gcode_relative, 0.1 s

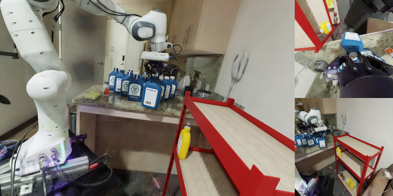R 500 -129 226, 34 12 -93, -48 87 -7, 37. Camera -196 -661 342, 75 61 -27, 66 -74 15

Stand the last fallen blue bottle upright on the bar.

G91 G1 X4.8 Y14.2 Z2.0 A-0.5 B0.4 C2.5 S0.0
